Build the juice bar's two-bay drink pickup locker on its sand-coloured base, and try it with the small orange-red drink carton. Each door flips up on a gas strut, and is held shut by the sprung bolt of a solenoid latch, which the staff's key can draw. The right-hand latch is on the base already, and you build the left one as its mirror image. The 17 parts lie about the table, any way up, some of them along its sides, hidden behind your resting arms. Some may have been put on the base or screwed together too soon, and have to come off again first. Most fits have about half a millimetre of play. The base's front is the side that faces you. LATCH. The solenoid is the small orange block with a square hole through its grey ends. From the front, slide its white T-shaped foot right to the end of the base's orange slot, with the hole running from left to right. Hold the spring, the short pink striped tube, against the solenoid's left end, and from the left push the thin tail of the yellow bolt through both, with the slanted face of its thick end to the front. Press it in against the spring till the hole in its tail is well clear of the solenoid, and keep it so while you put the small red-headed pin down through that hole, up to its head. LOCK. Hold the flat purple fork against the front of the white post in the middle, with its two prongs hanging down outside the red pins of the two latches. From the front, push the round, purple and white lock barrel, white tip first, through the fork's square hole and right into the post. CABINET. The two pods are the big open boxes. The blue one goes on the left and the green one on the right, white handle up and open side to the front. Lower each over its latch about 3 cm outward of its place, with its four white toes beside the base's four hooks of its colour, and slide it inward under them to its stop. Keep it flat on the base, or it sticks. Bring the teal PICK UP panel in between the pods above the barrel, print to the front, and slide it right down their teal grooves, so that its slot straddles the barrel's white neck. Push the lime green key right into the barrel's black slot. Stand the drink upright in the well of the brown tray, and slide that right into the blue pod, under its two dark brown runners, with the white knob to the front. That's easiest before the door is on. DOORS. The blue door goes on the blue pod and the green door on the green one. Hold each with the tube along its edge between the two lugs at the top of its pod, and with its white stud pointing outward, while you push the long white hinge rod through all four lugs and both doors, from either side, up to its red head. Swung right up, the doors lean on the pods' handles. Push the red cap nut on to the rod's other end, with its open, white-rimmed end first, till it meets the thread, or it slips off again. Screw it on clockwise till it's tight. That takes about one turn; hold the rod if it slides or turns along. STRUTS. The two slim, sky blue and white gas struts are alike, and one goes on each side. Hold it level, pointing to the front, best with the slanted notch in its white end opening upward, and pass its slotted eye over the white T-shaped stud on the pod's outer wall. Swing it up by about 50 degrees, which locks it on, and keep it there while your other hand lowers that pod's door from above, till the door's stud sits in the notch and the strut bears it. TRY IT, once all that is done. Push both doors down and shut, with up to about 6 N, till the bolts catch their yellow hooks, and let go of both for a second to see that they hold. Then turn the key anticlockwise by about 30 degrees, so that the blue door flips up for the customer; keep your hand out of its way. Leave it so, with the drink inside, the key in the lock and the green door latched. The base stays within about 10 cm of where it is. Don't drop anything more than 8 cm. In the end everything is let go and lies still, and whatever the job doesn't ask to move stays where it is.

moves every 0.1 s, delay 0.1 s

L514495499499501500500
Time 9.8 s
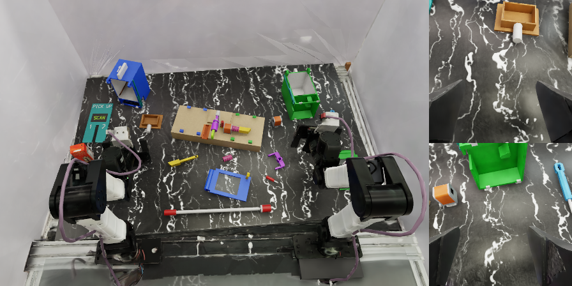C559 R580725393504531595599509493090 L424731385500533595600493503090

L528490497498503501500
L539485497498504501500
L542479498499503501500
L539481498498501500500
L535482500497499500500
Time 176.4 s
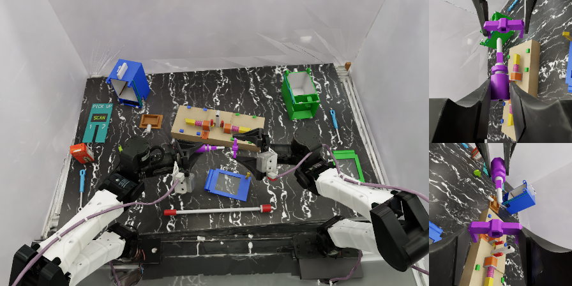C559 R509685355400504506500419559062 L490683353594517530502585448022

R492493495509490500490
R493495495507491499490
R494496497505493500490
R496497498504495500490
R497500498502496500490
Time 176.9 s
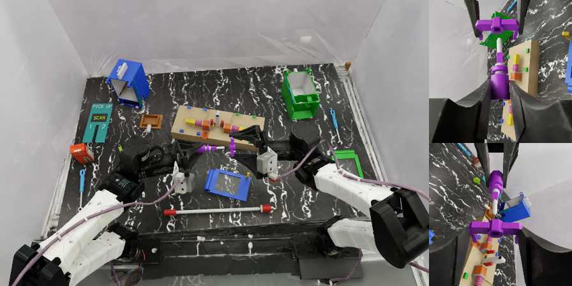C559 R508683354400504499496416554062 L489683353594517530502585448022

R498500499502497500490
R498499499502497500490
R498499500
R498499500
hold
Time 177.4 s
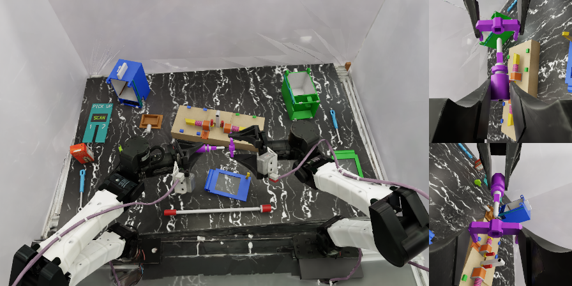C559 R507683354400505497494415552062 L489683353594517530502585448022

hold
R500498500
R500498501
R500498501
R500498501
R500498501 L501500499
L503499499
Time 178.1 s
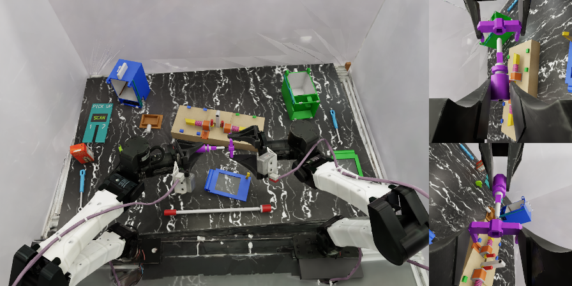C559 R507684354400505495494415552062 L489683353594517530502585448022

L504499499
L505499498500499499490
L506499497
L506499498
L505496499
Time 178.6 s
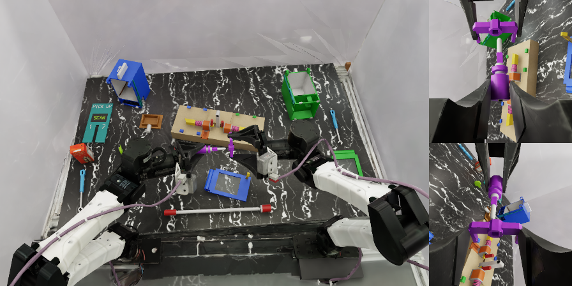C559 R507683354400504495494414552062 L490684352594518531501585447022

L503495500
L502494501
L502494501
L502494500
L502495500
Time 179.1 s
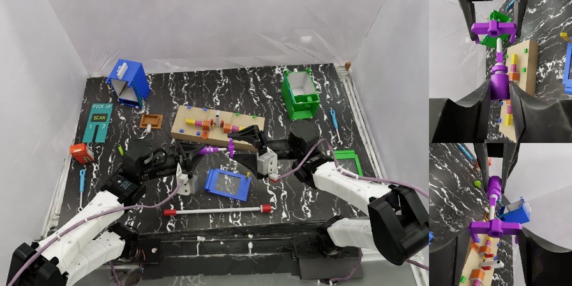C559 R507683354400504495494414552062 L491684352593517531502585447022

L502496500
L502497500
hold
hold
hold
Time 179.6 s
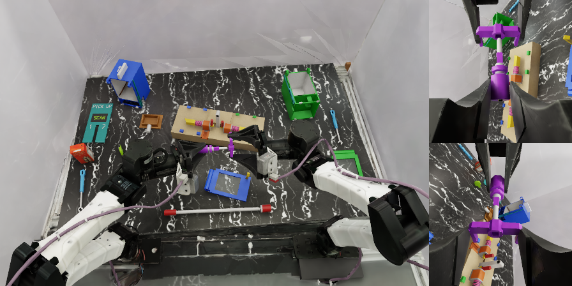C559 R507683354400504495494414552062 L491683352594516531503585448022

hold
L502500500
L503500500
L505499500
L505499501
L506497502
L506496501
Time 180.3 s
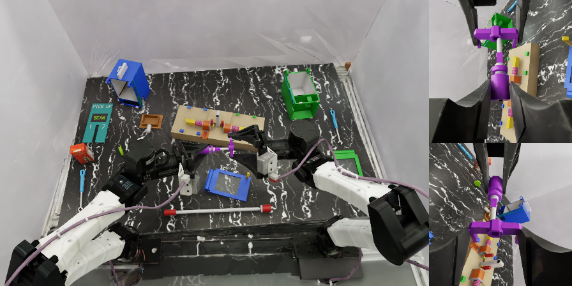C559 R507683354400504496494415552062 L492683352593516532503585448022

L507496500500500500490
R499500498 L508495500
R499500498 L509494499
R499500498 L510493498
R498500497 L509492497
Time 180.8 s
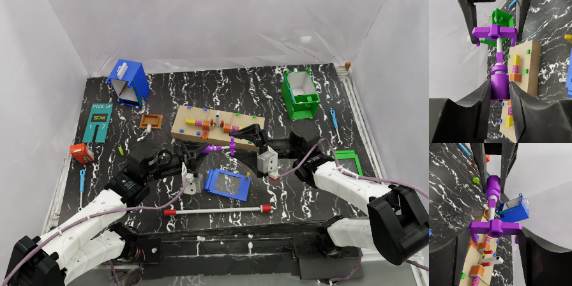C559 R508683356400504498495415552062 L493684353592517534504585448022

R498499495 L509492496501503499490
R497499495 L508492496501504499490
R497499495 L508492495501504499490
R498499494 L508491495501504499490
R498499494 L508491495501504499490
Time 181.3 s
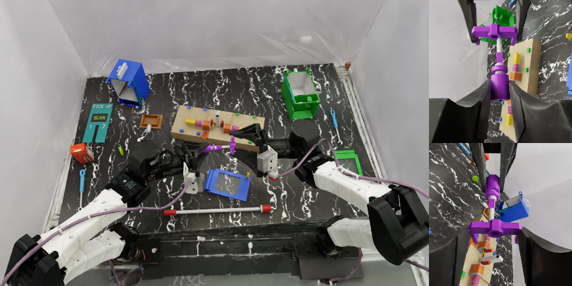C559 R508684356400505499496415552062 L493684353592518536504585447022

R498499494 L508492495501505499490
R498499494 L508492495501505499490
R497499494 L508491494501505498490
R497499494 L508491494501505498490
R497499494 L508491494501505498490
R497499494 L508491494501505499490
R497499494 L508491494501505499490
R497499494 L504492497501506498490
R497499494 L500492499502506498490
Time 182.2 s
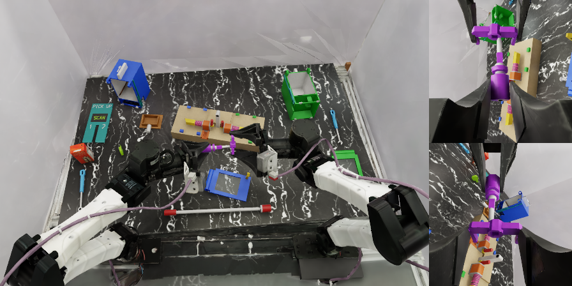C559 R508684356400505500496415552062 L494684354591518536504585447022

R497499494 L498493501501507498490
R498499494 L498492500502507498490
R499499497 L497492501503506499490
R501499501 L496491501503506499490
R503499506500503501490 L494490504504505499490
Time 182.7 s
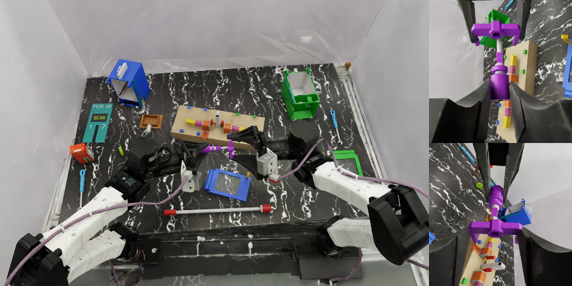C559 R507683353400504493493415552062 L493685353593518531502583445022

R503499507500504500490 L492492506504504499490
R503500506500504500490 L495493503503504499490
R503502505499503500490 L497493501503503499490
R502502504 L499492500504503500490
R502502503 L499493501504502500490
